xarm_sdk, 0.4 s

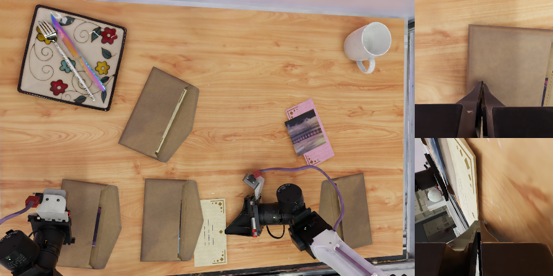R 186 -16 10, -12 87 -48, 3 -48 -88, 1. L 254 396 28, 60 -7 -80, -10 -100 1, 0. Camera 448 204 857, -2 -18 -98, 1 -98 18
right.set_servo_cartesian([185.8, -16.1, 9.8, -118.8, 1.9, 6.8])
right.set_gripper_position(15)
left.set_servo_cartesian([253.6, 395.9, 28.3, 179.2, -36.8, -5.1])
left.set_gripper_position(0)

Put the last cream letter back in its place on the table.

right.set_servo_cartesian([194.9, -14.8, 63.5, -118.2, 0.9, 4.8])
right.set_gripper_position(0)
left.set_servo_cartesian([244.8, 393.8, 16.6, 179.0, -34.6, -5.0])
